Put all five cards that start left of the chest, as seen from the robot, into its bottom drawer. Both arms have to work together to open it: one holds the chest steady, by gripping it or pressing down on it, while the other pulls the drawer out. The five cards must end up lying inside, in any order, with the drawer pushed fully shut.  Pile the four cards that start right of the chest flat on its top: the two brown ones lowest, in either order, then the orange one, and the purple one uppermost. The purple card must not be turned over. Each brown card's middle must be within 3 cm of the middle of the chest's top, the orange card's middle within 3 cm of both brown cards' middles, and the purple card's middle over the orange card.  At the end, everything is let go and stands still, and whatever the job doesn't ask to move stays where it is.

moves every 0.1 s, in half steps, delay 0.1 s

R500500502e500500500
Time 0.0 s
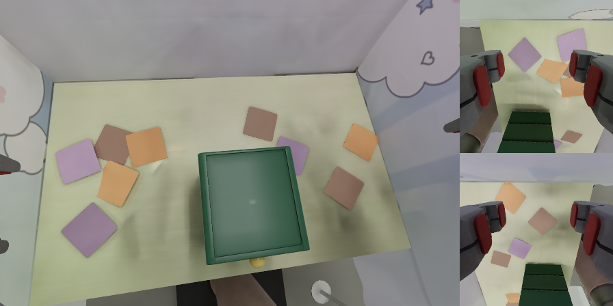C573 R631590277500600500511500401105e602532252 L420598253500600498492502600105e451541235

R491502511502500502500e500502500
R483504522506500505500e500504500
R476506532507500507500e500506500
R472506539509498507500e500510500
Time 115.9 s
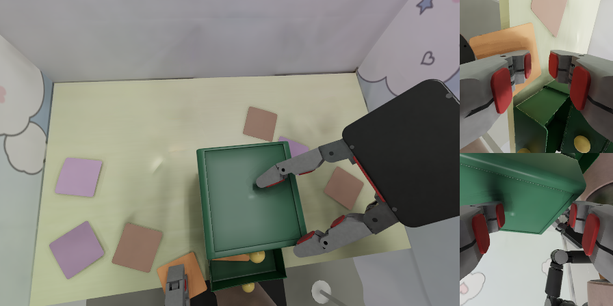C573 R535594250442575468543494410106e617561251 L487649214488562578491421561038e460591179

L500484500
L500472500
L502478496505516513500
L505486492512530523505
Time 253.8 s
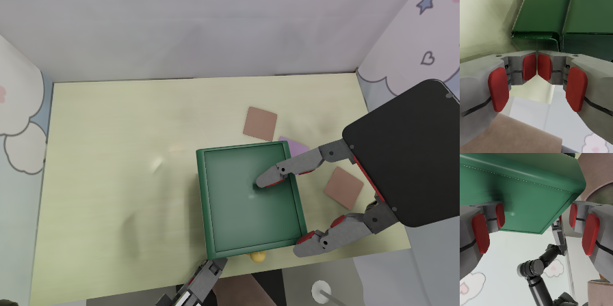C573 R535594250442575468543494410106e617561251 L512644225564540566528408528009e450578212

L500500502
L500500504
L500500504
L500500502
L500500504
L499500506
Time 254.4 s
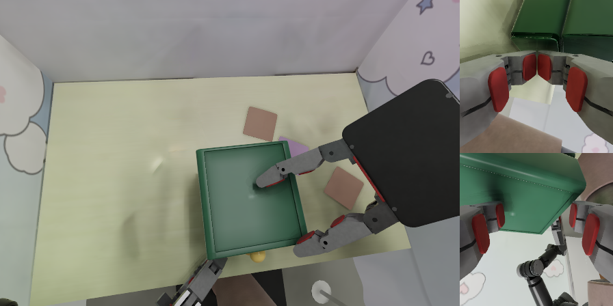C573 R535594250442575468543494410106e617561251 L511644226564540566528408528009e450578212

L499498506
L500500504
L500500504
L500500504
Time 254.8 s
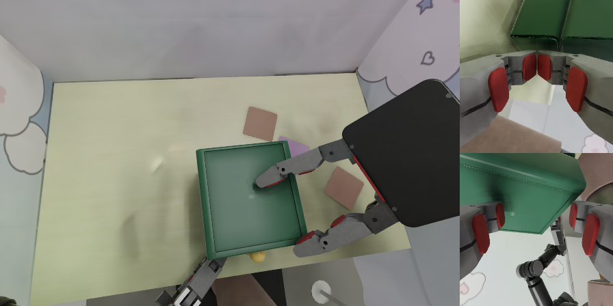C573 R535594250442575468543494410106e617561251 L511644227564540566528408528009e450578213

L500500504
L500500504
hold
hold
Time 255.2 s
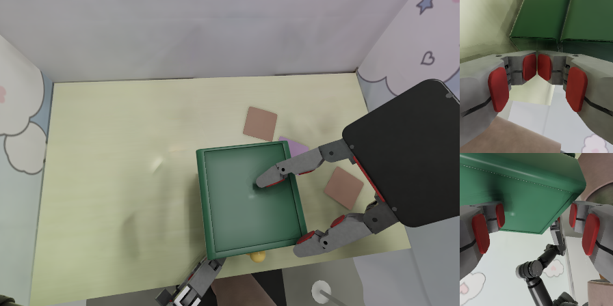C573 R535594250442575468543494410106e617561251 L511644227564540566528408528009e450577214

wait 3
R513480507500498496500 L495498489502504502500
R527460515501496492500 L490494477506506505500
R557464534502490484460 L482484466509506509514
R581472549502486478460 L472476459511504509514
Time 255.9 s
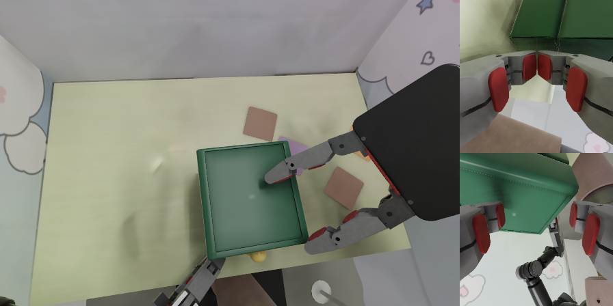C573 R540590252448578466545491411089e617554254 L510642225565539565531408524014e449579212

R575486546502488480472 L465472454500488500532
R564498541502490482477 L459468451491472493533
R534500522501496490507 L458474457487464495540
R508498505 L460480463485460494535
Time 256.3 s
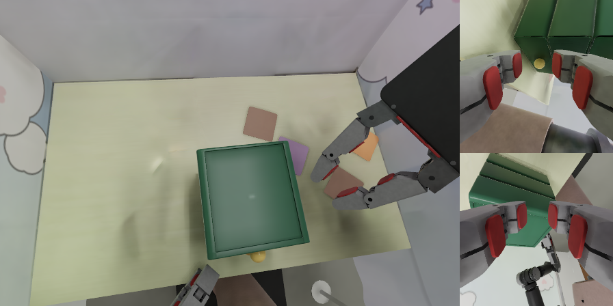C573 R555588261462585463551486415041e619537259 L502636216556539573527408529062e448586201

L471486475492472499534
L482492484496484504522
L491496493498492502507
R500500500500500500507 Le490504495
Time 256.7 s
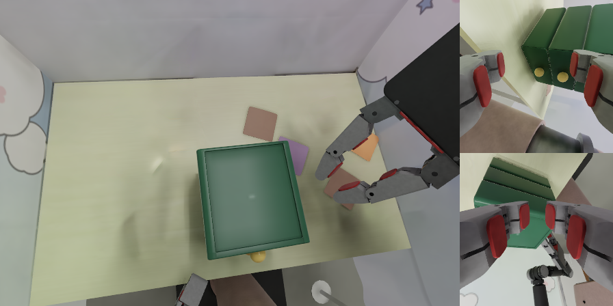C573 R556588262462585464550486415034e620536260 L496633211542543580520410538106e448591189

R500500500500500500506 Le490502499
hold
hold
hold
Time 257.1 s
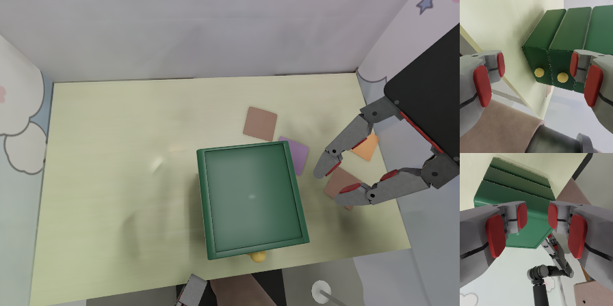C573 R556588262462585464550486415037e620536260 L496633211541544580520410539106e447592188

hold
R500500500500500500507
R500500500500500500507
hold
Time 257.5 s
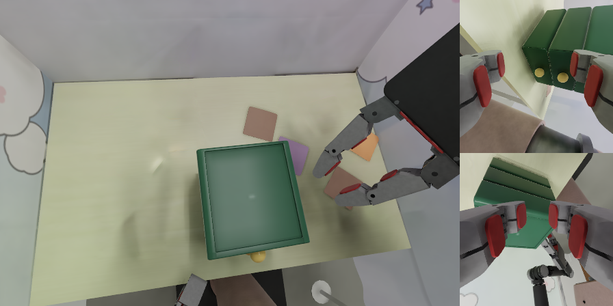C573 R556588262462585464550486415042e620536260 L496633211541544580520410539106e447592188

R504510504500502498500e500504500
R512532519497508494500e500512498
R525564533491518487500e500518498
R544594539490524481507e502528496
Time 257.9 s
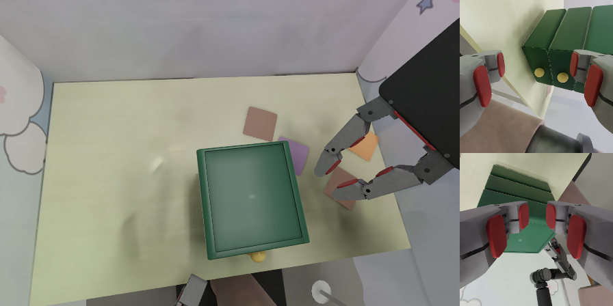C573 R558593265464586464545482413035e620538259 L496633211541544580520410539106e447592188

R569618536489526473506e503534494
R592632526488526466500e503536492
R613638512486524462500e503536492
R625632496486518460500e501534490
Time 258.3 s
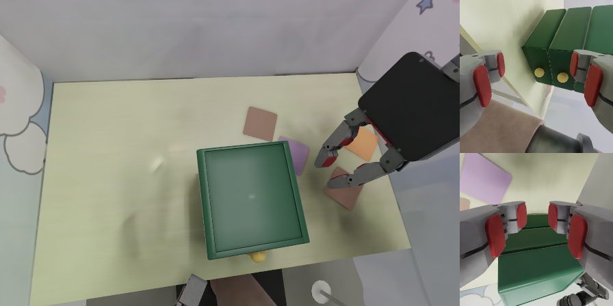C573 R574619272476590462522467408038e620545258 L496633211541544580520410539106e447592188

R631616480488512462500e501534490
R620590473490508467506e503532490
R595566474491504473507e503520492
R558536480494502483500e500512496
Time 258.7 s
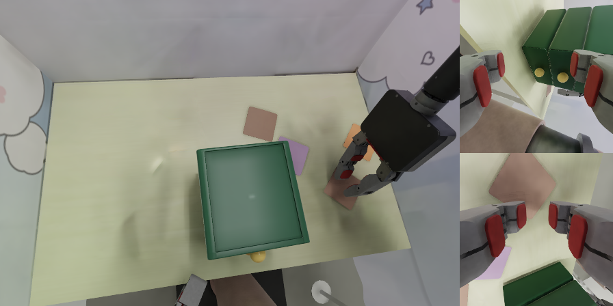C573 R601642269497590456504456410041e621551256 L496633211541544580520410539106e447592188

R521512492e500508496
hold
R500500500500500500505
R500500500500500500506
